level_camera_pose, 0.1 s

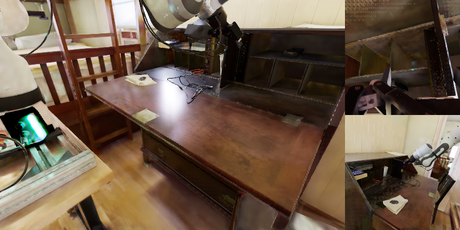R 239 82 727, 65 70 30, -41 0 91, 88. Camera 274, -1 48 88, 100 2 0
R560520432565570530459500591088

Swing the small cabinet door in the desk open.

R550517431564570533454500589088
